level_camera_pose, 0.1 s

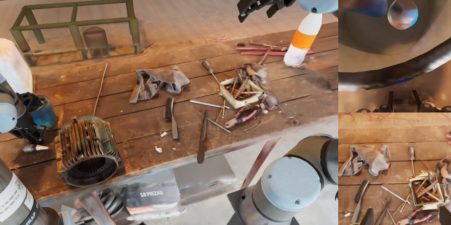R 237 268 603, -16 86 49, 95 0 30, 88. L -516 702 487, 0 100 1, 100 0 -5, 28. Camera 715, 0 74 67, 100 0 0
R559567401484586549595500530088 L371676372500600501600500495028

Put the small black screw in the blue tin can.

L371675371500600500600500495000
